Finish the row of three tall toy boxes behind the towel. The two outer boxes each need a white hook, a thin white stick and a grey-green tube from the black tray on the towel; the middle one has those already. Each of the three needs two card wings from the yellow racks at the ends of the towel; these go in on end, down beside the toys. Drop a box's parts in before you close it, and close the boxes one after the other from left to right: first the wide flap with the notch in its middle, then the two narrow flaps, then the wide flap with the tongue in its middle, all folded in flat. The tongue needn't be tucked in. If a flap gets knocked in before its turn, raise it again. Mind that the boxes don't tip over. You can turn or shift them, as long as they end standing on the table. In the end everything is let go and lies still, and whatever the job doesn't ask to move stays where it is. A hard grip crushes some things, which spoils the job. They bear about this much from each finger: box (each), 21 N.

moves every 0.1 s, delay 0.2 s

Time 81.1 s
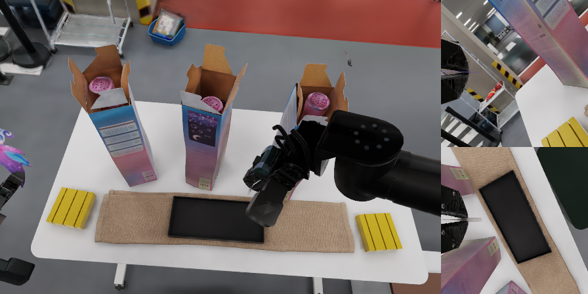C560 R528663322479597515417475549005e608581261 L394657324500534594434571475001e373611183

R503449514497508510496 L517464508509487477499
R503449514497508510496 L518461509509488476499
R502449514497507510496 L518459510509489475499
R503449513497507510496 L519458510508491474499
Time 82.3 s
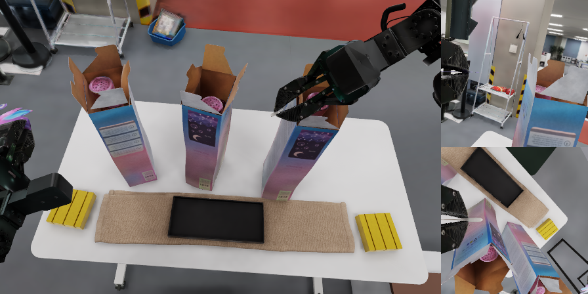C560 R532609334446583510452459577005e610573255 L410624335486523596525595481001e368609217

R514471511494512515496 L512397507508472446499e522402522
R517479511494512515496 L514389508509469441499e524414522
R518487509493512515496 L519387510510469439499e525426524
R519491509493512515496 L524391512510470440499e526439525
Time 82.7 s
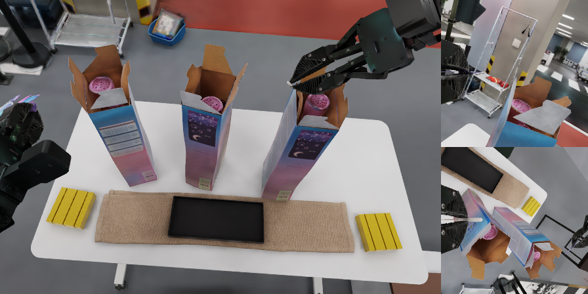C560 R537595339430570514476459588005e612574252 L415613340485527595553583485001e371588224

R520498507494512515496 L528403515509473443499e525451527
R520502507494512515496 L529418517509478449499e524462527
R520505505493511514496 L529439520509483459499e521473525
R519505505493510513496 L526462519508489471499
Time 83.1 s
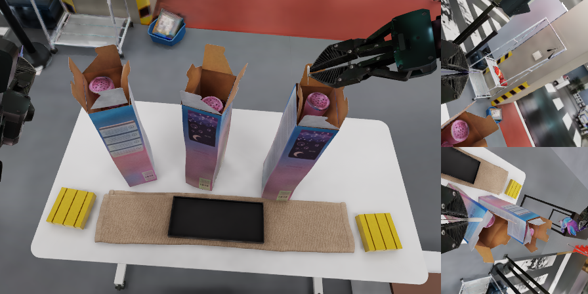C560 R545593342419555521500465594005e617579248 L424582344477531592594533513001e377573231

R517505504494509511496 L527486517507492476499
R515506504495508510496 L528496517508492477499
R512504503496507508496 L524510512506494484499
R511504503497506507496 L520516507504497489499
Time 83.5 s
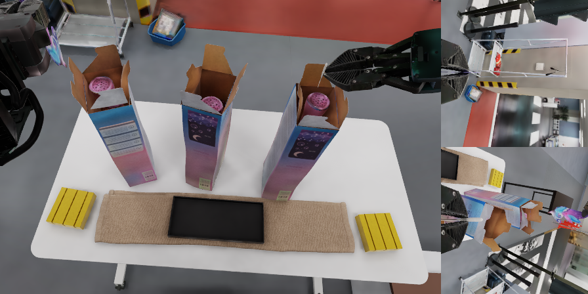C560 R551594344414543528518474595005e621584243 L435571351475529592595491528001e384566239

R505501501499503504496 L510512503501499495499
R502501500 L504507501
L501502500
L500502500
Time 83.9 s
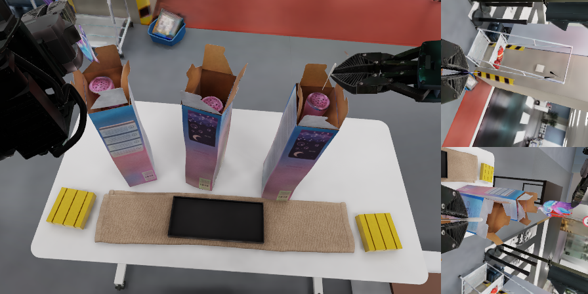C560 R554596344413539531524478595005e623587241 L440574353475528593593481531001e386566244

L500502500
L500503500
L500502500
hold
hold
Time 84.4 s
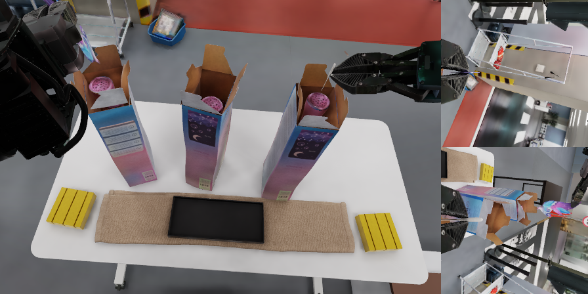C560 R554596344413539531524478595005e623587241 L440574353475529593593482531001e386567244

hold
R500505501499500501496 L499511504498501498499
R500511502498499502496 L498521508495501495499
R501516503498499502496 L495538514490502492499
R501519503498500502496 L493547519488503489499
R500520503497500503496 L493550518489502491499
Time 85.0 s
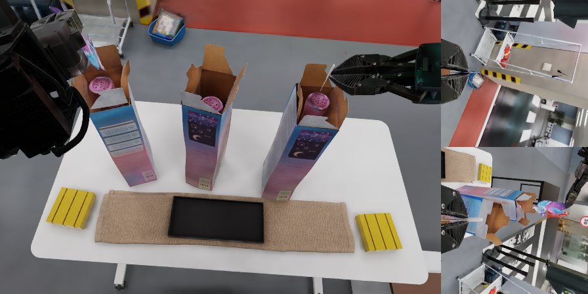C560 R554598345412537530524479595005e623588241 L441582355480537591593479529001e385569245

R500522504497499503496 L495546516491501494499
R501521504497499502496 L499542513493501496499
R500520503497499502496 L501539512494500498499
R499517503497499503496 L502533510495500498499
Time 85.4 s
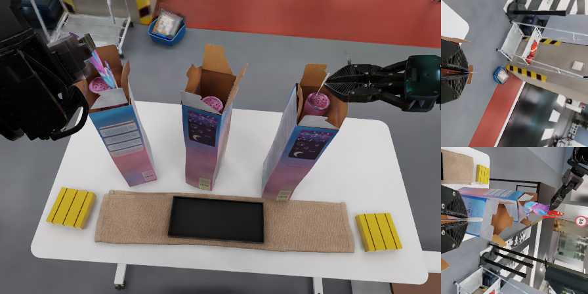C560 R554605346410534529524483596005e623590242 L441601361487550586592474529001e385573248

R499517503497500502496 L501528509496500498499e501512511
R500512501498500501514 L499516506498500499515e500510507
R500506500500500500514 L498507502499500499515
R500503500500500500511 L497499502500499499513
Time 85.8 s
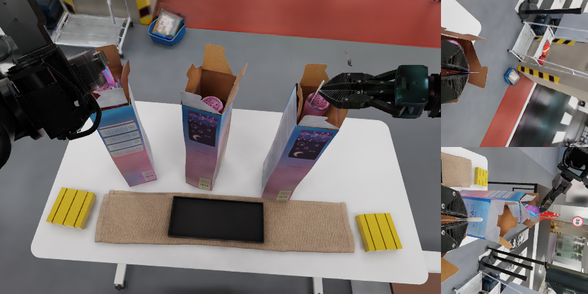C560 R554610347409532527524486596005e623592244 L442612364489555583592474529002e386576251

R500502500500500500505 L498498502500499500506
L498498502
L498498501
L498499501
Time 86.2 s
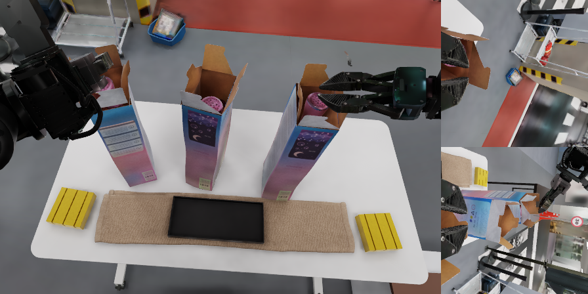C560 R554611347409532527524486596016e623592244 L442613364489555582592474530015e386577252

hold
hold
hold
hold
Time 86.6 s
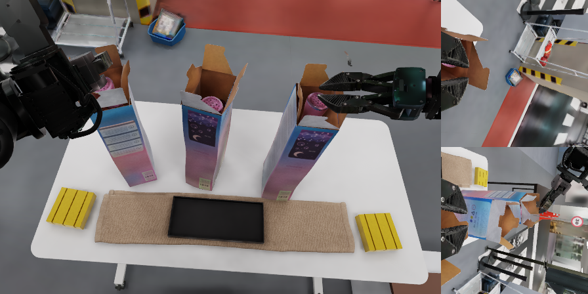C560 R554611347409532527524486596017e623592244 L442612364489555582592474530015e385577251

L497498499500504501493
L494497497500508502493
L487494496501514504486
L485493494501519506490
L479491493501520507495
L479490493502521507500
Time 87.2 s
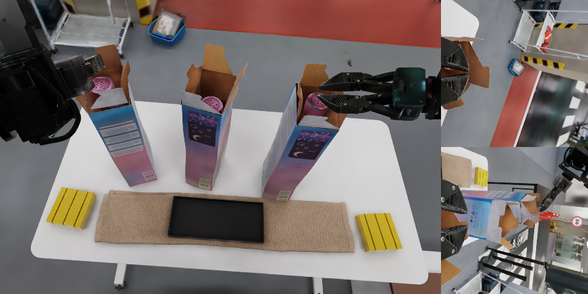C560 R554611347409532527524486596017e623592244 L439611363503555584597480510000e381579245

L479491494501520507500
L480493494501519507500
L483493495501517506500
L486495495501515505500
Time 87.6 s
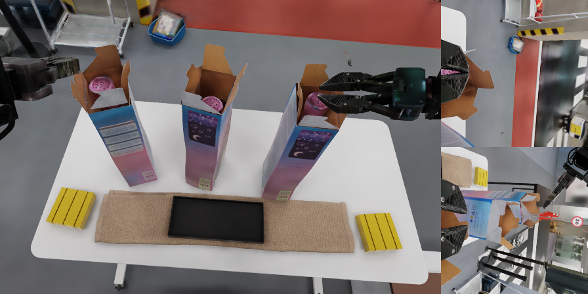C560 R554611347409532527524486596017e623592244 L433609360521554581598490482000e376581238

L489497496501514505500e498505499
L490499496500514504500e498505500
L492502497500514504500
L491504497500513504500
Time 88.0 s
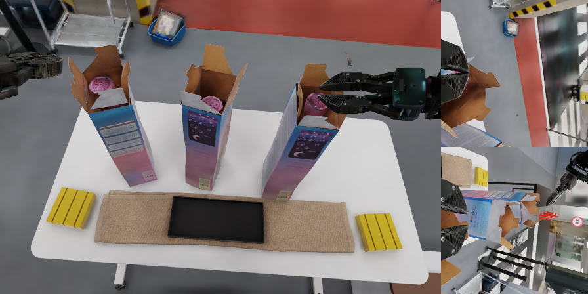C560 R554611347409532527524486596017e623592244 L427607358536556575590499457000e375582236

L493506496500513504500
L493507497500513504500
L495507498500513504500
L495508498500514505500
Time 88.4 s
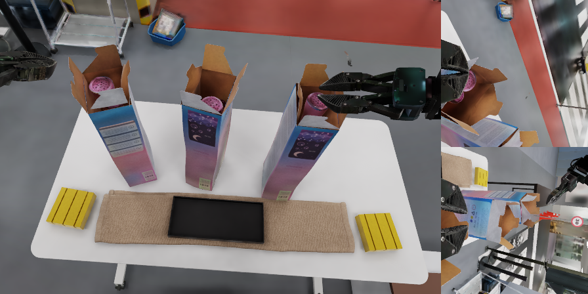C560 R554611347409532527524486596017e623592244 L425609357547558567580505440000e375583237

L496517497500515505500
L495525497500515505500
L504530500499508503500
L513529503
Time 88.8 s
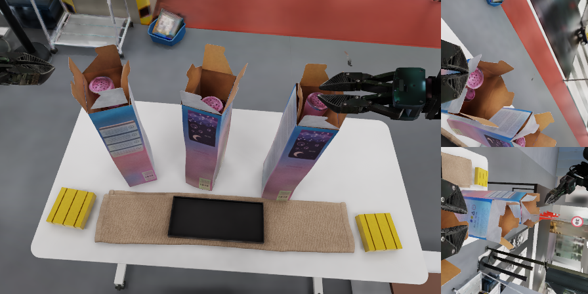C560 R554611347409532527524486596017e623592244 L423614355556561556564511424000e375584238

L530517506
L540508509
L538508509e508501518
L529516507e505506514
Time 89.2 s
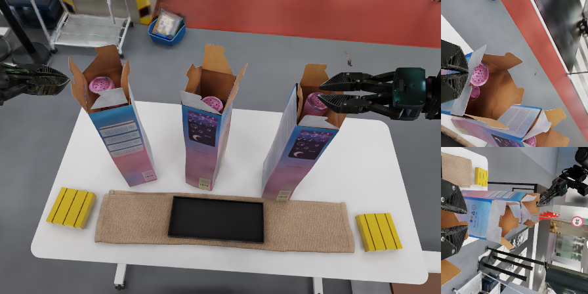C560 R554611347409532527524486596017e623592244 L429620358556561556564511424000e376585240

L520523503
L515523501
L509516499
L506511498
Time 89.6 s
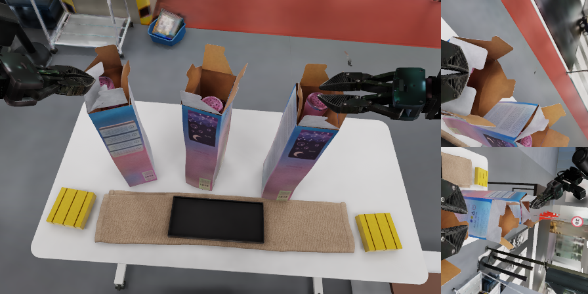C560 R554611347409532527524486596017e623592244 L438625361556561556564511424000e378586245

L504504498
L504503498
L504502498
L504502498
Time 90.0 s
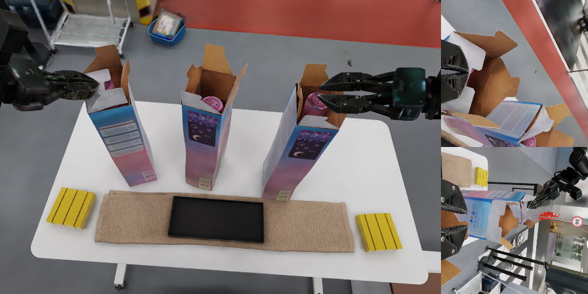C560 R554611347409532527524486596017e623592244 L439628361556561556564511424000e378587246

L503502498
L502502499
L502501499
hold
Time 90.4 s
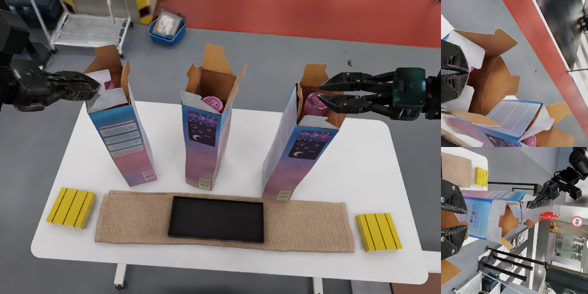C560 R554611347409532527524486596017e623592244 L439628361556562555563511423000e378587246

hold
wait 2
L493493506502501500500
L487487512503502501500
L473475525504501501500
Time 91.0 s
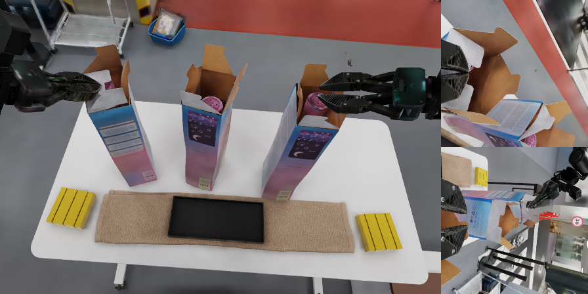C560 R554611347409532527524486596017e623592244 L440628361557561555562511422000e379586247

L465466532505502502500
L467468541507502502500
L474477545507502502500
L495501552506503502500
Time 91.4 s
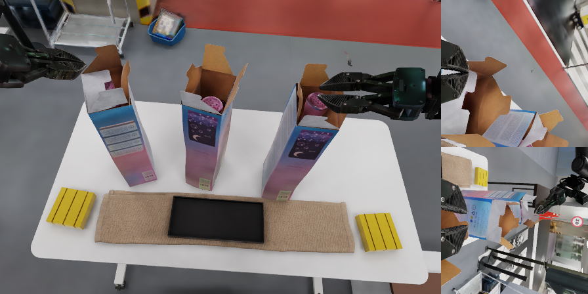C560 R554611347409532527524486596017e623592244 L431618370558559556558517421000e383584251

L512516559506502502500
L521525545
L519522531e531518531
L511507505e503508505
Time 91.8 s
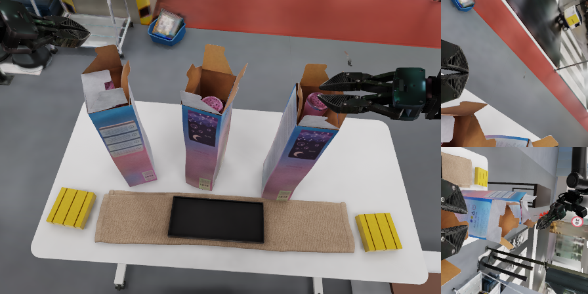C560 R554611347409532527524486596017e623592244 L434620392559556558553526420000e395585266

L509498485
L505490476
L509486477
L511490472
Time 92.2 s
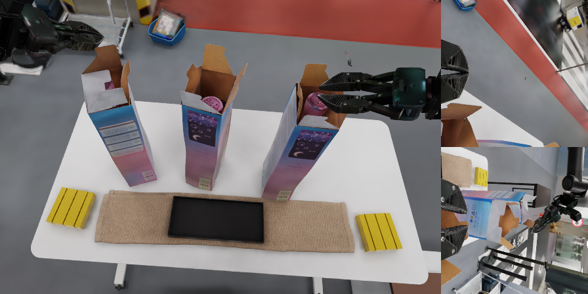C560 R554611347409532527524486596017e623592244 L438621390559556559555526421000e395588266

L513494466
L514500462
L514502463
L510510470
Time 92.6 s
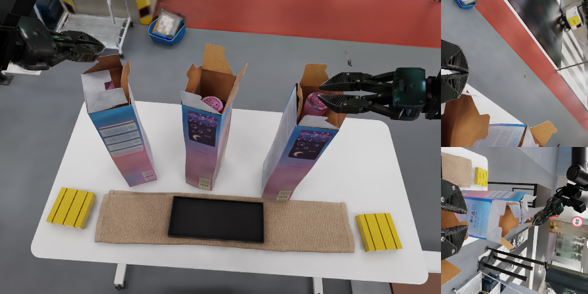C560 R554611347409532527524486596017e623592244 L442620378559556559555526421000e386587257

L507516476e486514483
L502521484e490515489
L500522490
L500514496
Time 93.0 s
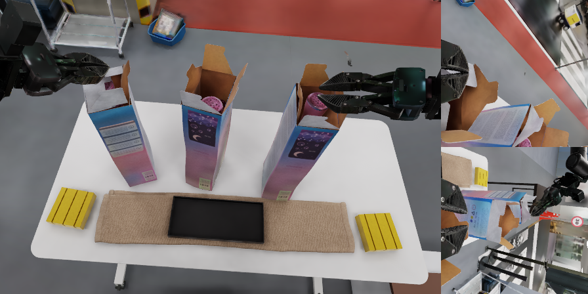C560 R554611347409532527524486596017e623592244 L444624369559556559555526420000e380589250

L500508499
L499492499498497499500
L497481497496494499500
L501460492495489499500
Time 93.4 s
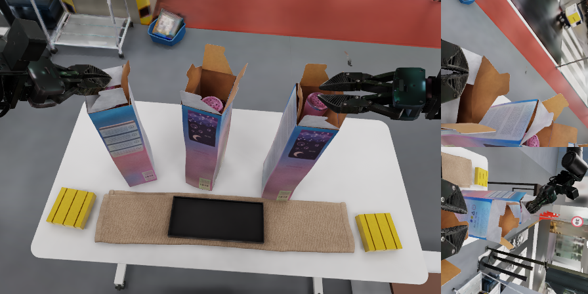C560 R554611347409532527524486596017e623592244 L443629367558557558556524421000e379590248

L504448486494485499500
L515446471494485499500
L522453460493484498500
L526472453493485499500e504488500
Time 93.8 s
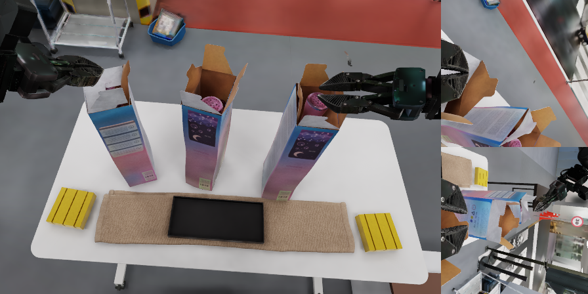C560 R554611347409532527524486596017e623592244 L444614360547562563572514432000e380584248

L526485452493485499500e502494500
L522509461494489499500
L517524471495491500500
L508533491497496500500
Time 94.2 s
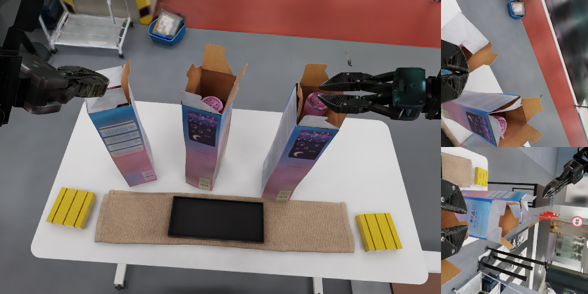C560 R554611347409532527524486596017e623592244 L454608342535568565585506448000e381581248

L501535506
L493522522
L490508532
L485502537
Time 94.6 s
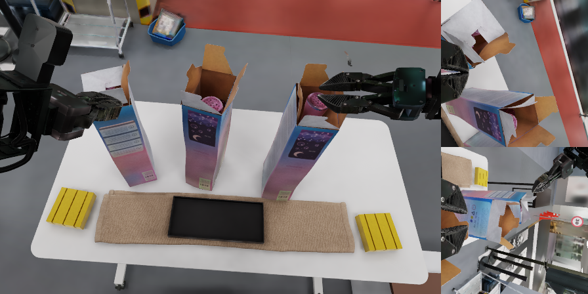C560 R554611347409532527524486596017e623592244 L456620343533569564586505450000e381583248

L484505533
L484513523
L484518516e499513505
L487521509e496516501
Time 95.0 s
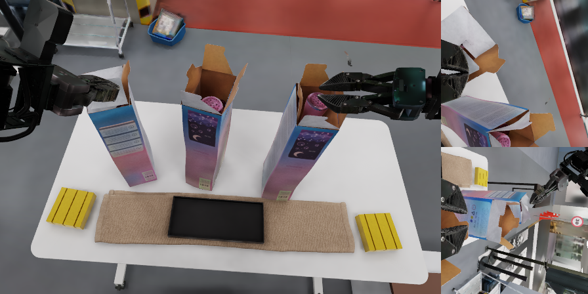C560 R554611347409532527524486596017e623592244 L451622356533569564586506450000e383584253

L490520504
L495513501
L499507499
L500502500
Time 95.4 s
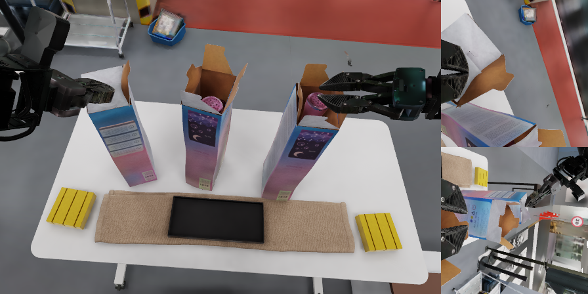C560 R554611347409532527524486596017e623592244 L447629358532569564587505451000e382588253

hold
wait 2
L502493496501495499500
L504485492501491499500
L511473487501487499500
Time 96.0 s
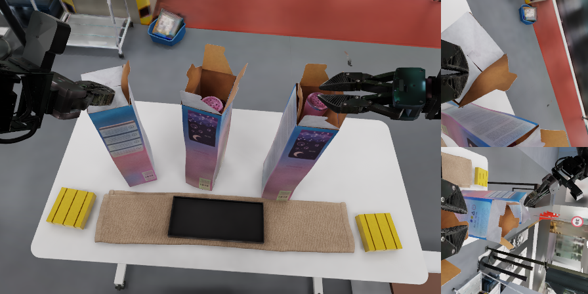C560 R554611347409532527524486596017e623592244 L447629357531569565588504454000e382588253

L516464486502483499500
L528470494503482499500
L536479502502481499500
L541493511501481498500
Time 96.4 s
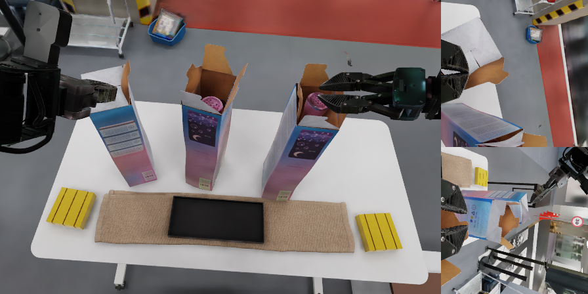C560 R554611347409532527524486596017e623592244 L452617353515567572597503477000e385585255

L541498519502481498500e538496538
L532511529501482499500
L524518538500484498500
L505520538500490499500
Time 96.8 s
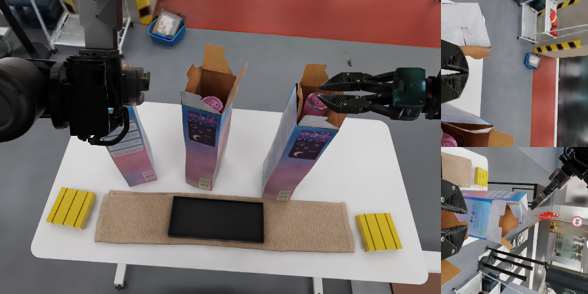C560 R554611347409532527524486596017e623592244 L468616360497565576600501504000e397583266

L494519532499497500500
L482507515
L479497499
L478489493
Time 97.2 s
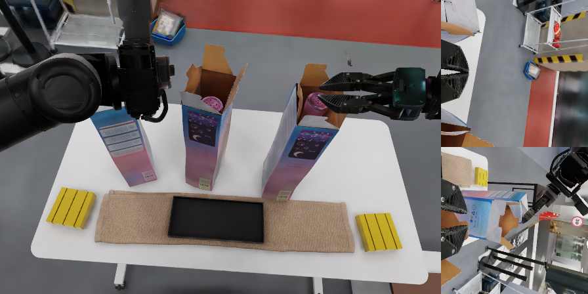C560 R554611347409532527524486596017e623592244 L468623372491566575599500512000e405584273

L481487492e486490486
L474490491e481492482
L467493489
L466502487
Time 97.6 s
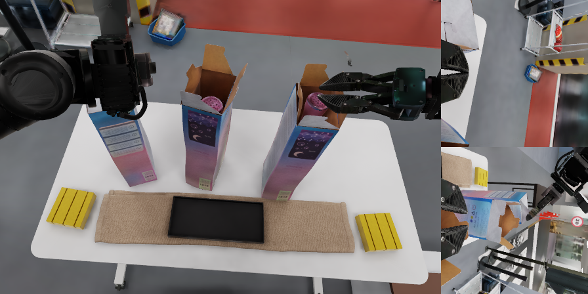C560 R554611347409532527524486596017e623592244 L458619369491566575599500512000e398583268

L469508487
L477515488
L483520490
L492523492
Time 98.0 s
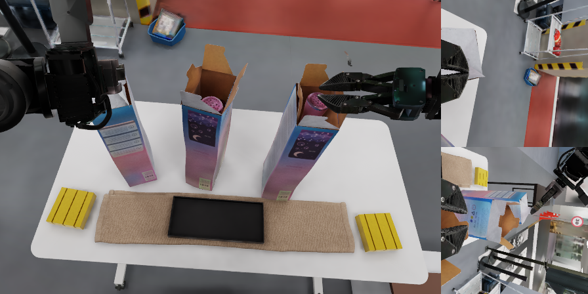C560 R554611347409532527524486596017e623592244 L447621365490565575599500513000e391585262

L496522494
L500515497
L500509499
L500503500
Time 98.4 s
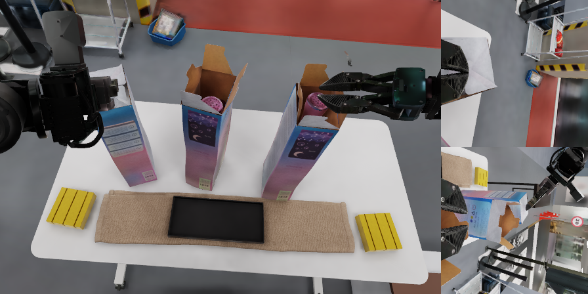C560 R554611347409532527524486596017e623592244 L443629362491566575599500513000e386588258

hold
hold
hold
R493499502498503497488 L500488497
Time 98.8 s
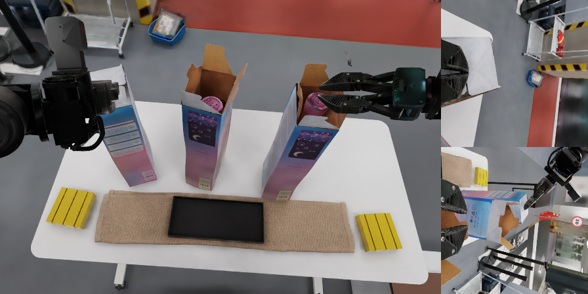C560 R554611347409532527524486596017e623592244 L443630362491566575599500513000e386589258

R485498503497507495488 L500477495
R471493504496512491486 L488462487503504500514
R464492505494516488494 L476456478504509500511
R457496504494516486500 L459464467505515499531
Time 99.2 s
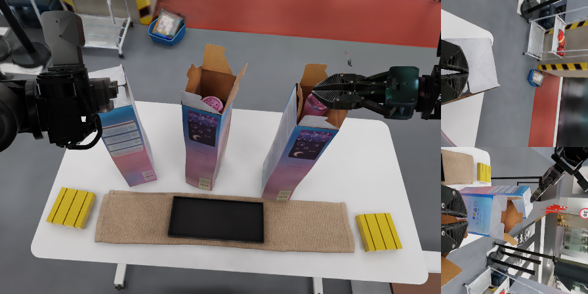C560 R550613350416540536535490593000e622589244 L442624359493566575600500509001e383588253

R456505506494517486500 L451474462506520499525
R456516507494516486500 L444483461506519499536
R456521508494515487500 L448483462506518500525
R451520511496507492500 L460486470504513500526
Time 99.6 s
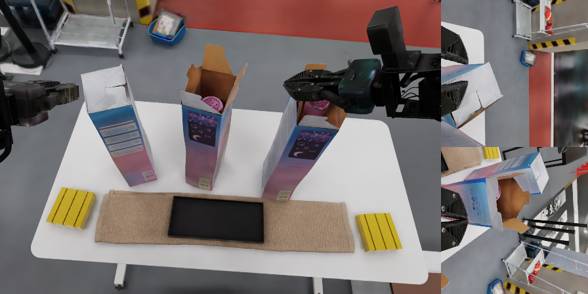C560 R534615354437559551558491581000e615580250 L425614346515561578598499482034e373591235

R448516513499500497500 L470487479503508499516
R454510514 L484492490502504499509
R459503510 L492495498
R466505509 L499498500
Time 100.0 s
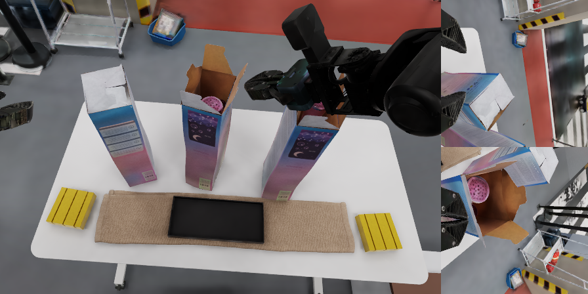C560 R515622360445565553562489578000e603574262 L413610337526557578595500468058e368596222

R471513508 L498498500
R482521504 L498498501
R489522502 L498498501
R496517500 L498499500
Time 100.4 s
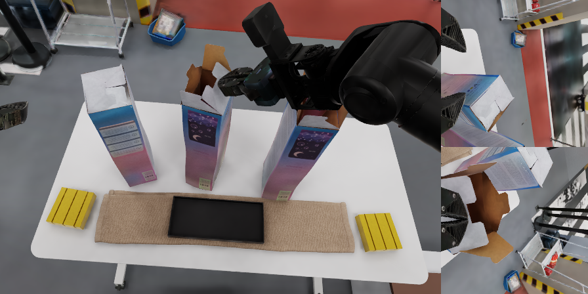C560 R505625363445564553562489578000e596574268 L413610337527557578595500468058e368597221

R497510499 L499499500
R498503500
hold
hold
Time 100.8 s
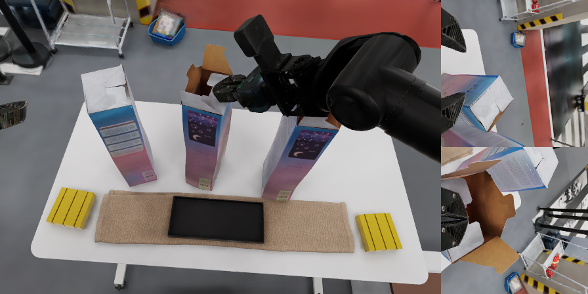C560 R503630363444564553562489578000e595576269 L412610337526557578595500468058e368597221

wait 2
R507494505501499500500
R513487511502498500500
R525476522505498500500
R534469529507497500500
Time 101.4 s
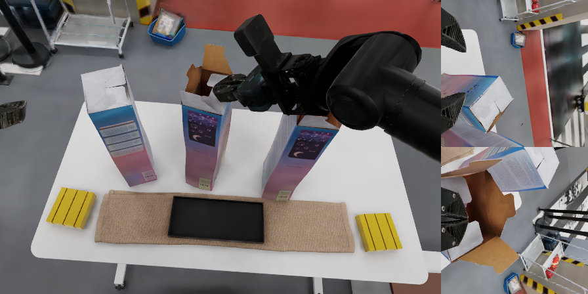C560 R505628365444564552560488579000e595576269 L412610337526557578595500468058e368597221

R532474542507496501500
R525482551507495501500
R502499556507495500500
R484509560507496500500
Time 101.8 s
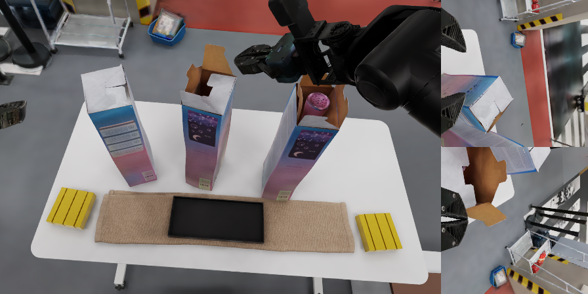C560 R516618380439558554554480582000e592577271 L412610337526557578595500468059e368597221

R472515547503497500500
R474515535
R479507511
R482503492
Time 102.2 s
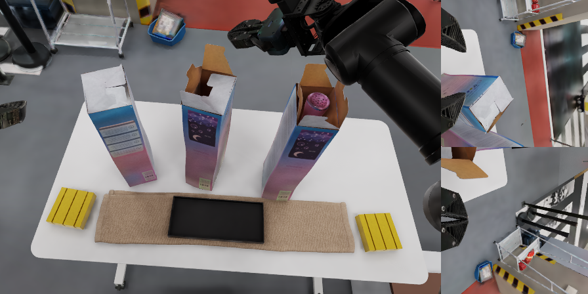C560 R509621400437555555550474583000e577582280 L412610337526557578595500468059e368597221

R490493483
R494487480
R495486476
R492488470
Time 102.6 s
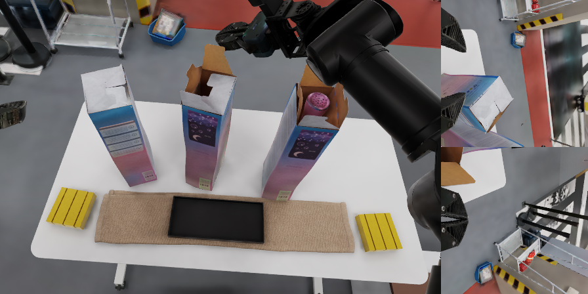C560 R504621396438555556551475582000e576581280 L412610337526557578595500468059e368597221

R488493464
R487496460
R489503461
R491507464
